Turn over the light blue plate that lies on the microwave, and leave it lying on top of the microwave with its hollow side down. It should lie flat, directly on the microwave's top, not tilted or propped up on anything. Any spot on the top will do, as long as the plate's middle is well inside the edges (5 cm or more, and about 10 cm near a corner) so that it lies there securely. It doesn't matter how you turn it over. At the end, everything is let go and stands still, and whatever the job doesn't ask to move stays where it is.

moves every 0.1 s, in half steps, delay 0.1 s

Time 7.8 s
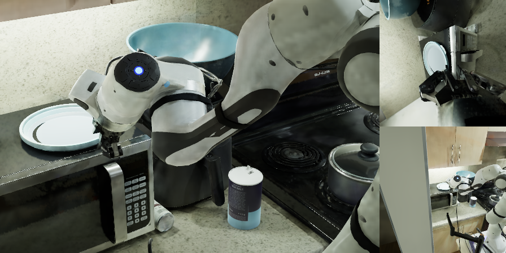C527 R451643522468568566529573439031e567561428

R469496507504494504500
R469496507504494504500
R469496505504494502500
R475496506504494502500
R482496504
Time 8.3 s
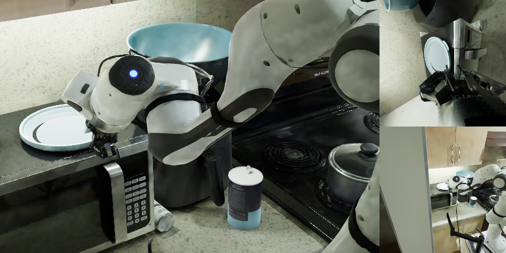C527 R446643523466567566532575442031e565561431

R488496505
R491496505
R492496503
R492496503
R494498503
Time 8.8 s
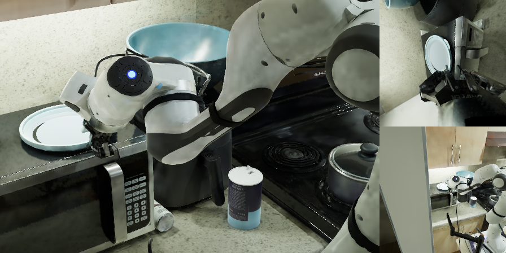C527 R445643523465566566532575442031e564561431

R496498502
hold
hold
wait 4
R495508512
R490516521
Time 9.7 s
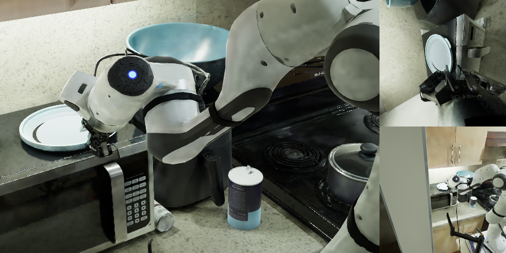C527 R445643523464565566531576443031e563562432

R481526534
R474536544
R472538544
R470538542
R475532534
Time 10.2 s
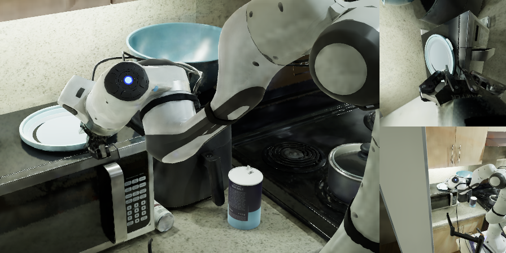C527 R442648530465565567532576443031e560563438

R480526526
R484516517
R491512509
R498514504498500500495
R500514502498500500495
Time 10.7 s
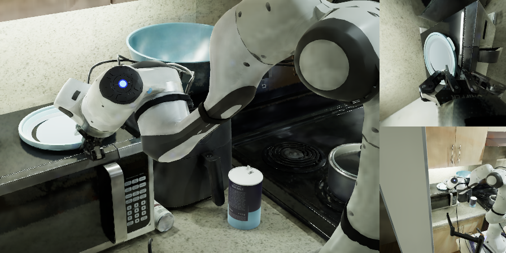C527 R439650533464565567531576443031e557564443

R500514500498500500487
R502512500498500500491
R502512500498500500475
R502506500500500500483
R502504500500500500485
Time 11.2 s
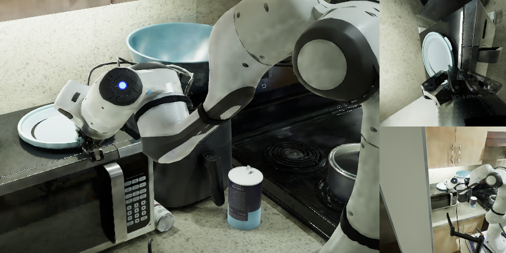C527 R439652533464565566531576443013e556565444

R502500500500502500487
R504486498500502500487
R505472494500502500487
R505456494
R505442492
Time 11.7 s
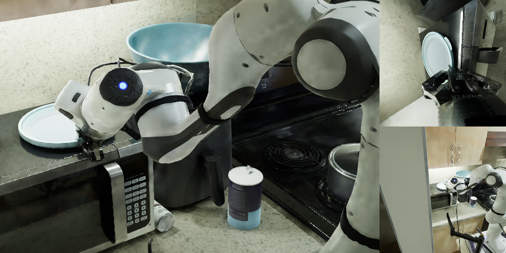C527 R439651533464566566530576442013e557564444

R505444494
R507454495
R507468495
R509478495
R509482495
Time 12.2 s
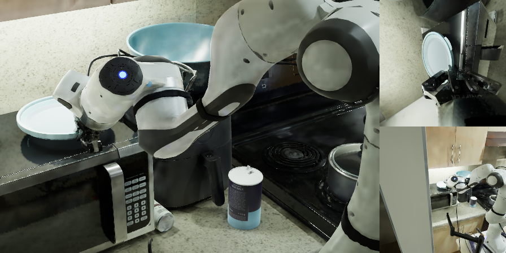C527 R439646533463565566529576442013e558564442

R509482495
R509482495
R509486495
R508494497
R508502497
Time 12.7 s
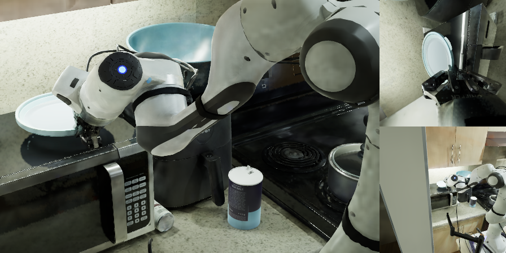C527 R439644532463565567530576443013e558564441

R506506499
R504506500
R502504500
hold
hold
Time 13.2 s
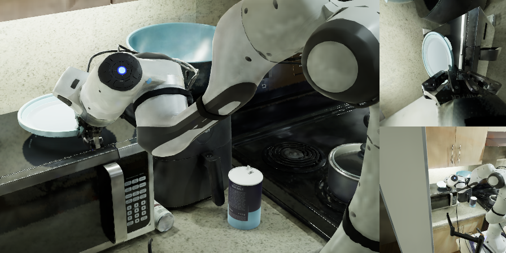C527 R440644532464565567531576442013e559563440

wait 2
R498490500505500492490
R498482500510500483490
R494468497519500472490
R486454497525498462490
R480446496530498456490
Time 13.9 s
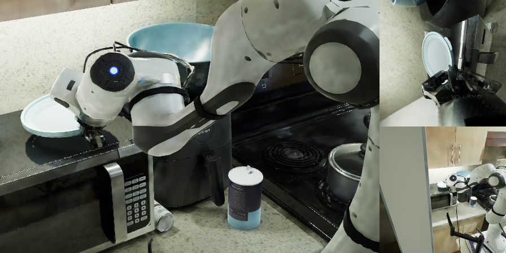C527 R442643532471565570538575446013e559563439

R476444498532498455490
R474446502534496455490
R469450505534496453490
R465458509534496453490
R461462511532496453490
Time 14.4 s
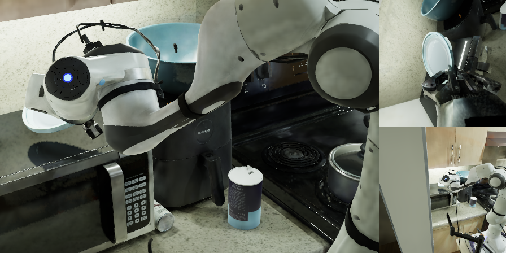C527 R442633529490556582560569460013e556564437

R459464510532496455490
R459466508532496455490
R463466507532498455490
R466468503534498455490
R470472501534498455490
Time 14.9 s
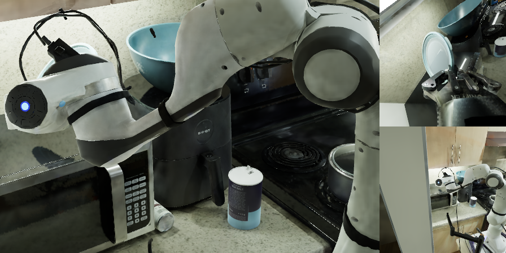C527 R441627528505540592580553473013e550566439

R472474498534496455490
R476478498532496455490
R480480496534496455490
R484482495534496455490
R487486493534496455490
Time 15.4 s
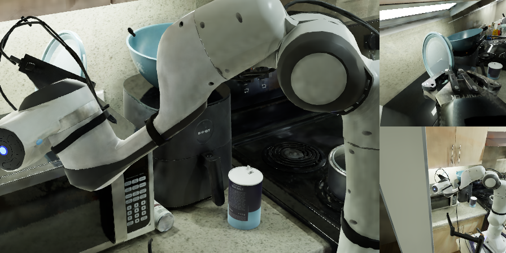C527 R442622525514516598594528482013e543569441

R491492489534496453490
R493496487534496453490
R491500483536494453490
R490504481536494453490
R488508479536494453490
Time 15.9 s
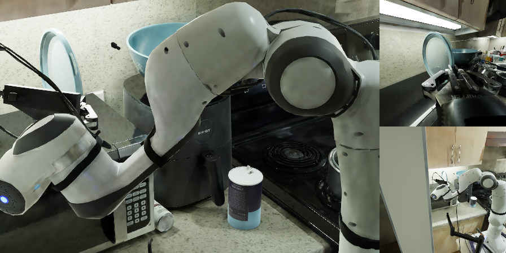C527 R444620522516495599599504484013e539571441

R486510479536494453490
R484514476536492453490
R482516476536492453490
R480520474536492453490
R478524472534492453490
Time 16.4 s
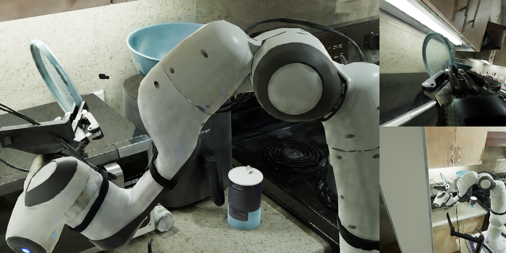C527 R446622517510470595595474482013e534573442

R476528474534492451490
R474532474534492451490
R474534476536492451490
R472538475536492453490
R472542477534490453490
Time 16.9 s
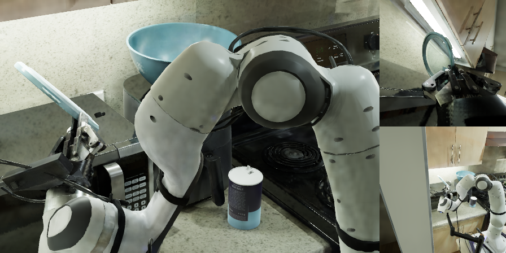C527 R445626514497450587582450474013e530577443

R470546479534490453490
R470548481534490451490
R472548481534492451490
R473552484532492451490
R473554484532492451490
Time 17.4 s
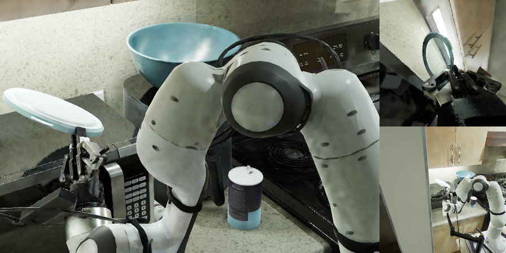C527 R444632513481439577566434464013e526580445

R477562484532490451490
R479566484532490453490
R481556484523490466490
R481552482518490474490
R480548480514490479490
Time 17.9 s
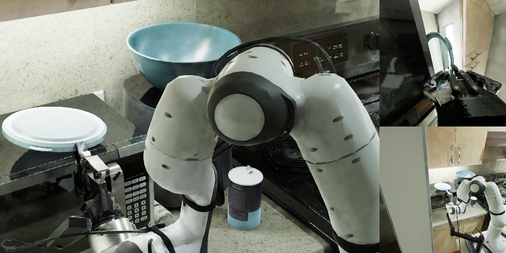C527 R443641513462435566545425452013e522583446

R480542480512490483490
R481540482509490487490e471524487
R481538484507490491490e469526483
R481538482507490493490
R481534484502490496490
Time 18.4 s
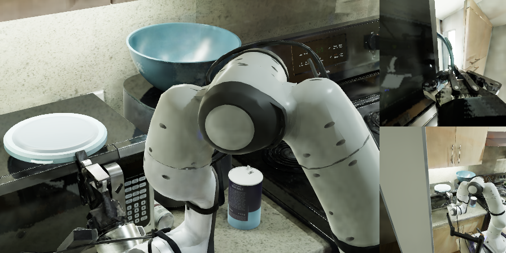C527 R443646512456435562539424447013e520585445

R483534488500492498490
R485534493500492500490
R485532493500492500490
R485528493500492502490e475524490
R485524493500492502490e477522488
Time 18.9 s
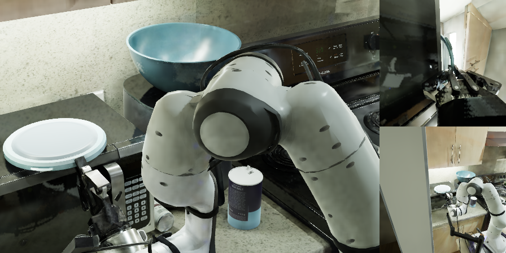C527 R443648511455435561538424447013e518587444

R483520492500492502490
R482520494498492504490
R484520497496492504490
R484520499496492504490
R486520499498494502490
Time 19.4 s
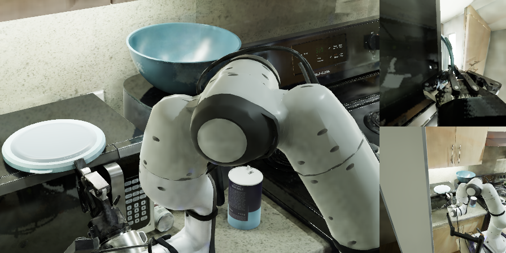C527 R442649510454435560539424447013e517588443

R490516499
R494508501
R496506500
R498504500
R500504498
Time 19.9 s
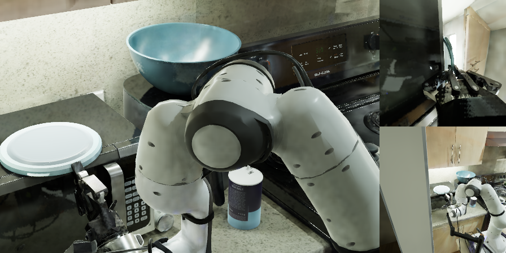C527 R441651511454434559540425448013e515590443

R500504498
R500504498
R500504498
R500504498
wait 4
R500504498498498500521
R500504498498498500521
R500504498498498500521
R500498500500500500513
